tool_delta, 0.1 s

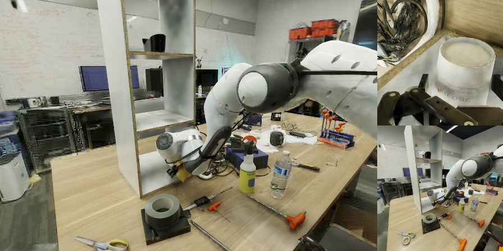R -34 495 858, 18 71 68, -66 60 -45, 80. Camera 551, 0 29 96, 100 1 0

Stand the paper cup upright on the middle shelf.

R499507507499500501501
